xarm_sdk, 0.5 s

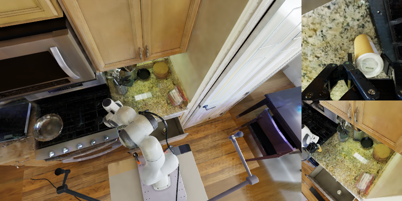R 550 245 97, 9 -4 -100, 38 92 0, 55. Camera 4 59 1400, 42 -11 -90, -25 -97 0
arm.set_servo_cartesian([550.3, 244.6, 97.4, -179.8, 5.4, 157.4])
arm.set_gripper_position(532)

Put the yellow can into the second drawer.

arm.set_servo_cartesian([555.3, 247.3, 98.1, -180.0, 6.0, 156.9])
arm.set_gripper_position(82)
